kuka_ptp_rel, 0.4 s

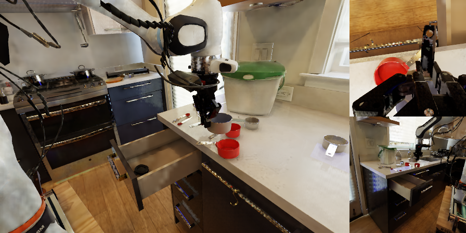R joints -3 0 -17 -122 1 123 3, 509 -184 109, -1 1 -100, 41 91 0, 18. Camera 80 -479 372, 64 65 -41, 69 -72 -8

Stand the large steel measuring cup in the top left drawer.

PTP_REL {A1 1.70, A2 -3.75, A3 2.88, A4 -5.26, A5 -1.09, A6 1.20, A7 5.52}
GRIP(0.3)
